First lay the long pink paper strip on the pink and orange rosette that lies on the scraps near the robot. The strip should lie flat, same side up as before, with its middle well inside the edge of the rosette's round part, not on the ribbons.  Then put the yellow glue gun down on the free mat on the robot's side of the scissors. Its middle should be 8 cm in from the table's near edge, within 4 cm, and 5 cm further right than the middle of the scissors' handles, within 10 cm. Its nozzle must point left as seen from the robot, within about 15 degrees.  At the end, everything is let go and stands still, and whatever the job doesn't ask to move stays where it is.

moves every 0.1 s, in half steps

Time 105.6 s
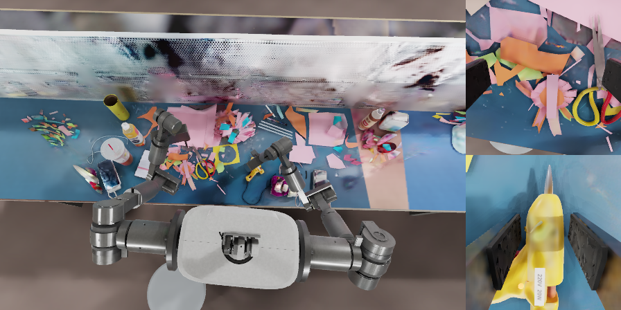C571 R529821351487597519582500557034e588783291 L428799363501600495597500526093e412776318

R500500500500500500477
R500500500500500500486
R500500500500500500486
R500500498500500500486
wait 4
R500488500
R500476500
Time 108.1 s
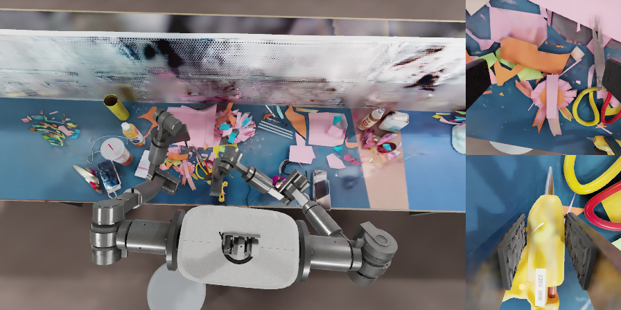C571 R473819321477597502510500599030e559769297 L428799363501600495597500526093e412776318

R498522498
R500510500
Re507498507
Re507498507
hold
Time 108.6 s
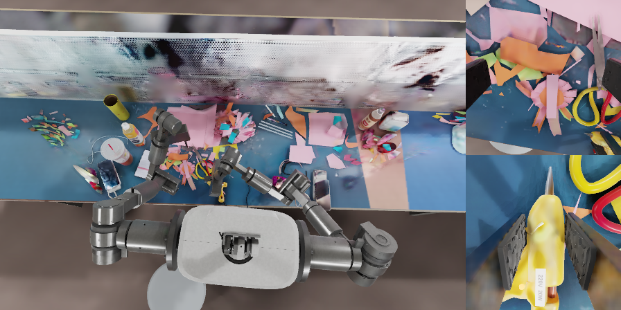C571 R472821321477597502510500599030e560770297 L428799363501600495597500526093e412776318

hold
hold
R500500500500500500517
R500500500500500500517
R500500500500500500506
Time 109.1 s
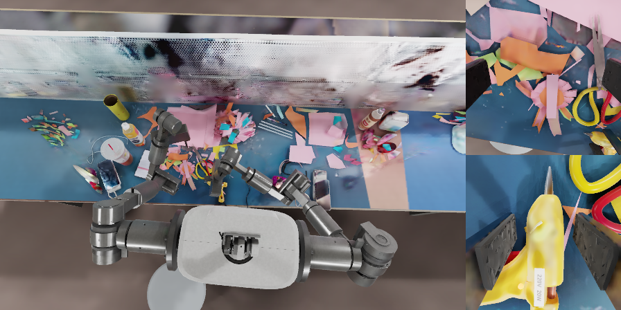C571 R472821321477597502510500599046e560770297 L428799363501600495597500526093e412776318

hold
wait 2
R504482500
R508464499
R524432504500500500511
R539410507500500500511
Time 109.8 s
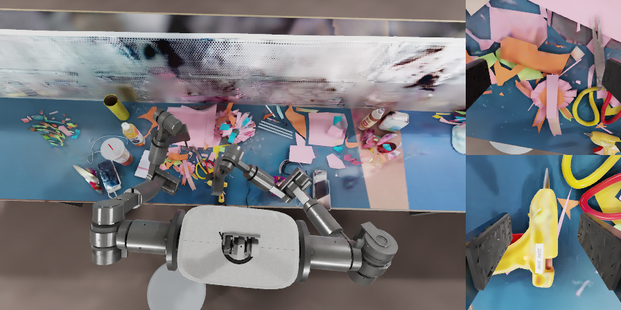C571 R476810321477597502510500599055e561768300 L428799363501600495597500526093e412776318

R562418521500500500530
R579434529500500500527
R565458526502500500519
R544476518502500500510
R521490508
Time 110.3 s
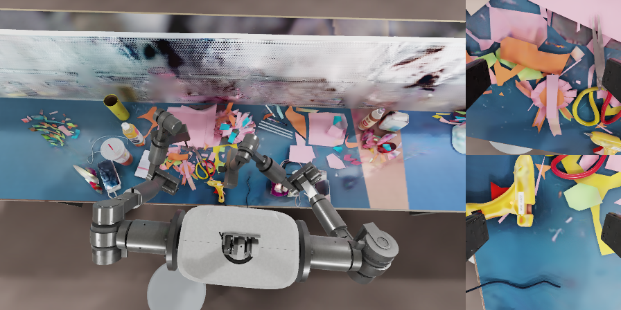C571 R491798326477597503510500599094e569765307 L428799363501600495597500526093e412776318

R504498504
hold
hold
hold
hold
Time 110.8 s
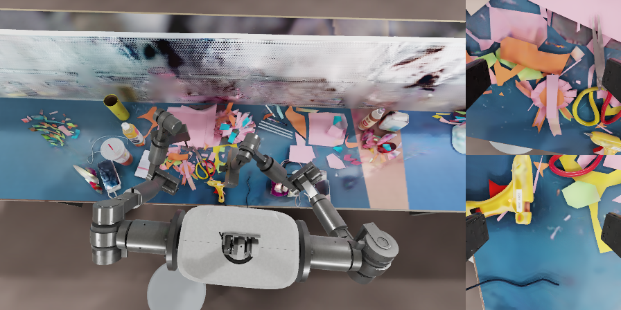C571 R491797327477597503511499599094e569765307 L428799363501600495597500526093e412776318

hold
hold
hold
hold
hold
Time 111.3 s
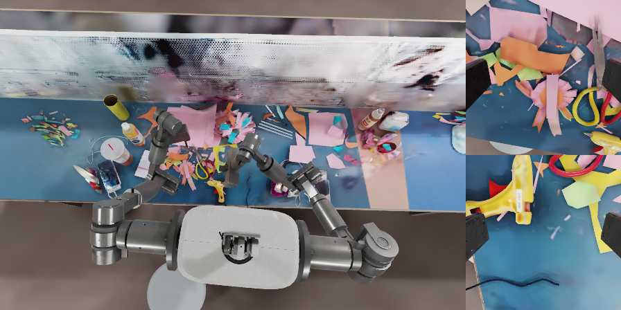C571 R491797327477597503511499599094e569765307 L428799363501600495597500526093e412776318

hold
hold
hold
hold
hold
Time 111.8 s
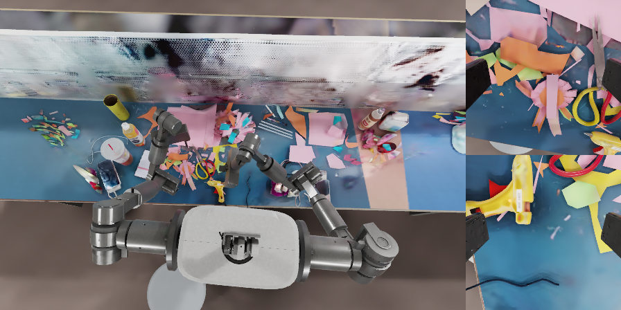C571 R491797327477597503511499599094e569765307 L428799363501600495597500526093e412776318

done
